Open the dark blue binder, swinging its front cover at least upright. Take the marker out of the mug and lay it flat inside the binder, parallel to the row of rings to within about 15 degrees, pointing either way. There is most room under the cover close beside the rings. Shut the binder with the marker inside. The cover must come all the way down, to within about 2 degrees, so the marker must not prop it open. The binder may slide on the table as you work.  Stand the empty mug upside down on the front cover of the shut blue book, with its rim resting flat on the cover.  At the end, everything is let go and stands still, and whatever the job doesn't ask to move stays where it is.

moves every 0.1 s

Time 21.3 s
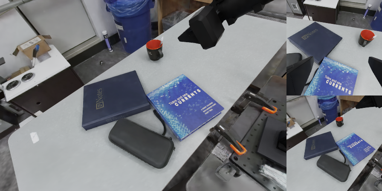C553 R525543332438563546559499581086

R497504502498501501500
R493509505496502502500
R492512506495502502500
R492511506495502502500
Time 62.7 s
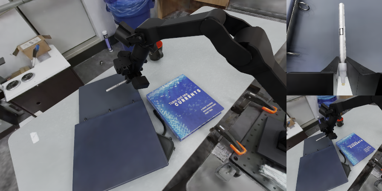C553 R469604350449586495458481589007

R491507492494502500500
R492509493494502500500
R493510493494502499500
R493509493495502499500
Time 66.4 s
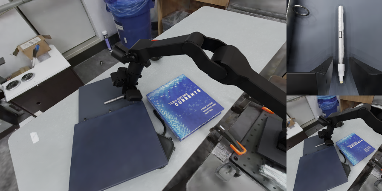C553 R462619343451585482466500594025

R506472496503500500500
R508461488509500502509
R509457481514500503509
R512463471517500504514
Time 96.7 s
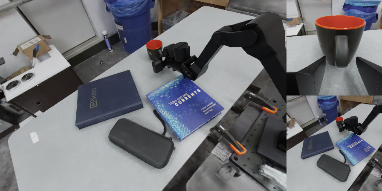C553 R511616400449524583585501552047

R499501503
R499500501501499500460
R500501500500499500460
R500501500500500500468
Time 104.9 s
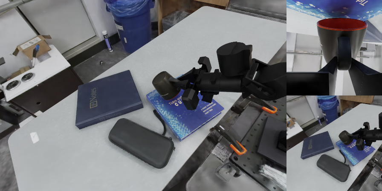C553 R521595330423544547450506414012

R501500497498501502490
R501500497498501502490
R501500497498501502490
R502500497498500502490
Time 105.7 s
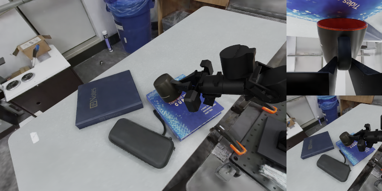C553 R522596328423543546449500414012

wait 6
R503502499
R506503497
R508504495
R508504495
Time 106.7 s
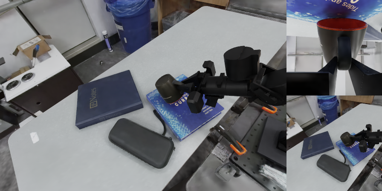C553 R525596327422542546449500414012

R508505495
R508506495
R508507495499500499490
R508509495498500498490
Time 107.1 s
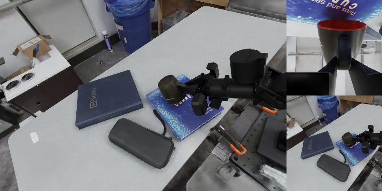C553 R527597326422542547449499414012

R509509495499500497490
R509510494498500497490
R508510495
R508510495498500498490
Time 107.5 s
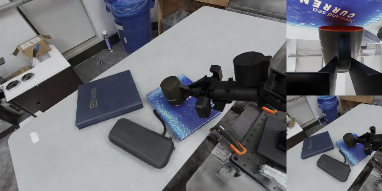C553 R530599324423544546449500414011

R508511495498500497490
R508511495498500497490
R507511495499500497490
R507511496499500497490
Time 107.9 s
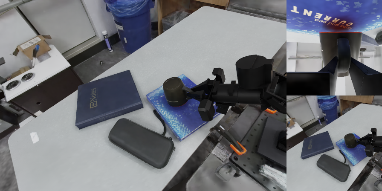C553 R532602322424546545449500414011

R507511496498500497490
R507511496498500498490
R506510496
R505510496499500498490
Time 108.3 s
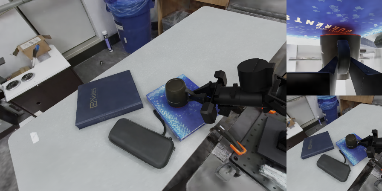C553 R534604321424547545449500414011

R505509497498500497490
R505508497498500497490
R504507498
R503507498
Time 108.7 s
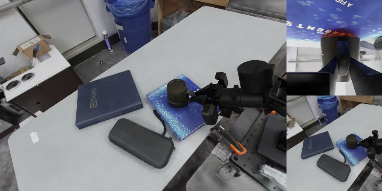C553 R535605321425549545449500414011

R503508497
R504508497
R505509497498500497490
R505509497498500497490
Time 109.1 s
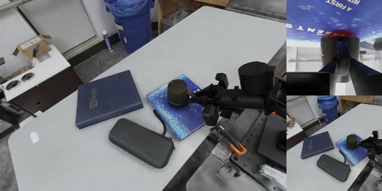C553 R536607320425549545449500414011

R504509497498500497490
R504510497
R504509497
R504509497
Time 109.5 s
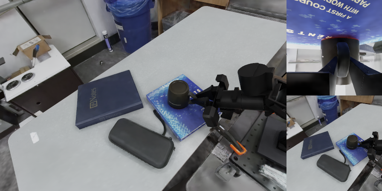C553 R537608320425550544449500414012

R504509497
R504507498
R503506498
R502505498
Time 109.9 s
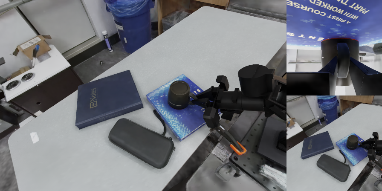C553 R537609320426550544449500414012

R502505498
R502504498
R502504498
R502503499
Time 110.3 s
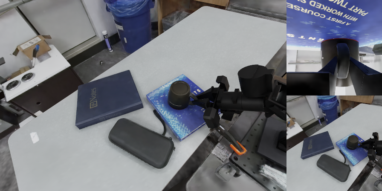C553 R537609320426550544449500414012

R501502499
R501502499
R501502499499500499529
R501502499499500499529
R501501500499500499525
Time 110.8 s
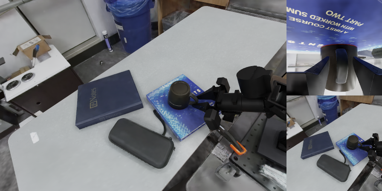C553 R538611319427553543449499414039

R499498501
R499498501
hold
hold
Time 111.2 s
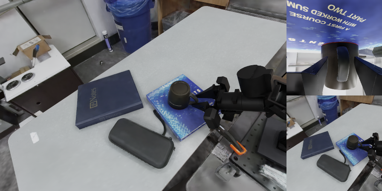C553 R538611319427553543449499414040

hold
R505492497
R511485493
R517479490
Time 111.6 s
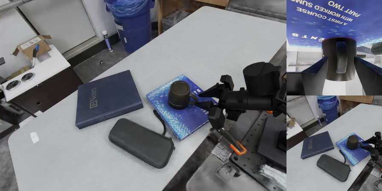C553 R540608318427553543449499414040

R519475489
R511484493
R503495498
R499498501
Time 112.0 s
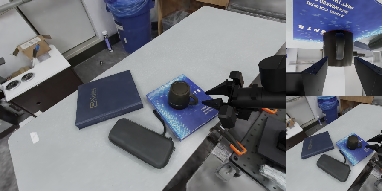C553 R544601315427553543449499414040

hold
hold
hold
hold
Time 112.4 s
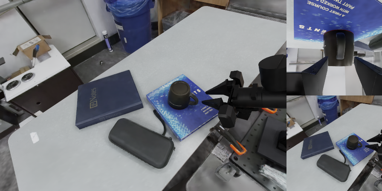C553 R544601316427553543449499414040

hold
hold
hold
hold
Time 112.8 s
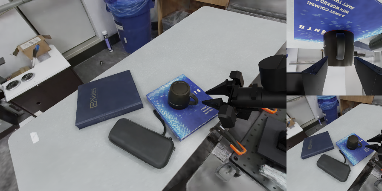C553 R544601316427553543449499414040

hold
hold
hold
hold
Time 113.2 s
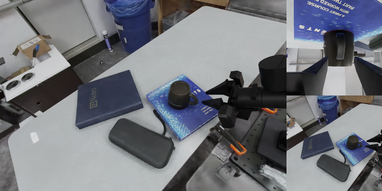C553 R544601316427553543449499414040

done
